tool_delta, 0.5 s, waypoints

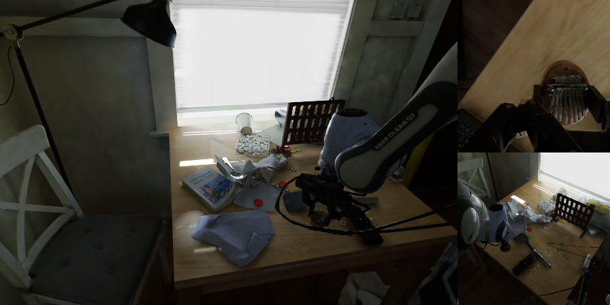R 292 582 581, 0 100 0, -76 0 65, 52. Camera 646, 2 53 85, 100 -3 0

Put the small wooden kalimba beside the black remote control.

R455465479500500479460
